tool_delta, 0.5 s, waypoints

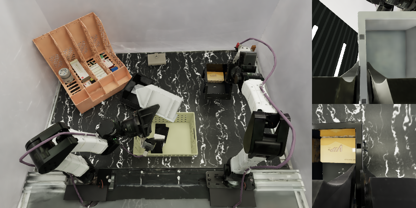R 306 815 624, -2 65 76, 99 11 -7, 8. L -25 692 389, 94 -31 13, 17 78 60, 8. Camera 984, -3 86 51, 100 4 0

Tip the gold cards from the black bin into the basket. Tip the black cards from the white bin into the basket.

R500500500500500500492 L498502500499499499492
